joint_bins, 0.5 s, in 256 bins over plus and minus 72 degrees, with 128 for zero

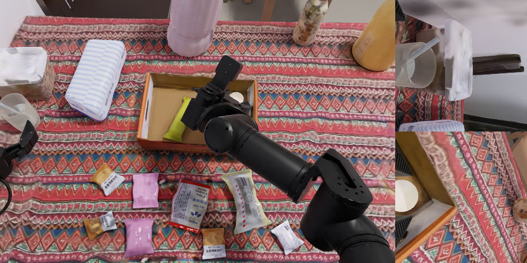R joints -61 -9 76 -56 -104 -4 -76, 643 -119 32, 54 -39 -75, -59 -81 0, 54. L joints 12 31 24 -111 33 34 -4, 533 475 105, 92 9 -38, 9 -100 0, 108. Camera 151 5 877, 42 -1 -91, 0 -100 1

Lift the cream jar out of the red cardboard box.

125 127 134 128 122 125 129 125 129 129 132 121 131 134 130 255
